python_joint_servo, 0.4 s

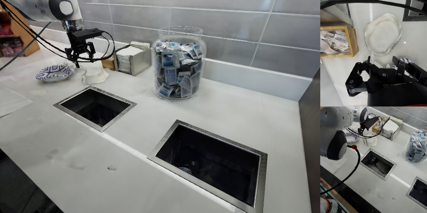R joints 5 37 17 -89 -12 126 -67, 665 219 51, 0 0 -100, -100 -3 0, 82. Camera 245 -575 381, 64 46 -61, 58 -82 -1
arm.servo_j([0.079, 0.644, 0.294, -1.561, -0.217, 2.192, -1.170])
arm.gripper.move(0.082)

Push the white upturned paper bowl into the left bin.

arm.servo_j([0.081, 0.672, 0.287, -1.553, -0.222, 2.214, -1.172])
